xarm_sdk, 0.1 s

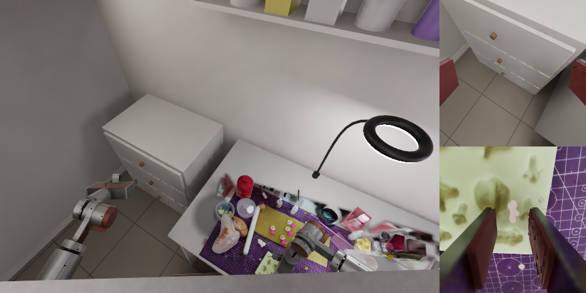R 235 -263 32, -1 -1 -100, 80 -61 0, 23. L 549 416 236, 72 0 -69, -1 -100 -1, 84. Base. Camera 63 -2 1053, 64 -1 -77, -2 -100 -1
right.set_servo_cartesian([234.6, -263.3, 31.6, 180.0, 0.5, 52.7])
right.set_gripper_position(231)
left.set_servo_cartesian([549.3, 415.8, 236.2, -179.0, -46.3, -1.4])
left.set_gripper_position(850)
base.move(0.0, 0.0, 0.0)

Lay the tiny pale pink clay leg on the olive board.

right.set_servo_cartesian([237.1, -262.7, 30.9, 179.9, 0.5, 52.8])
right.set_gripper_position(218)
left.set_servo_cartesian([549.3, 415.7, 236.2, -178.9, -46.3, -1.4])
base.move(-0.1, 0.1, 0.0)
